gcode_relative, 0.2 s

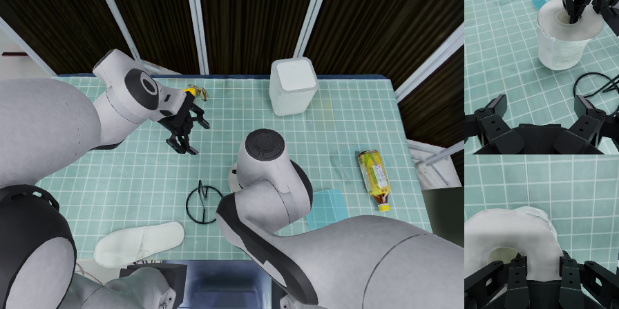R 299 -45 136, -1 1 -100, -100 0 1, 32. L 441 109 169, -17 -58 -80, -96 28 0, 85. Camera 122 0 862, 37 2 -93, 6 -100 1

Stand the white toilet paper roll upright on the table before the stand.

T1 G91 G1 X-41.3 Y17.1 Z3.1 A0.1 B0.3 C-8.8 S0.0
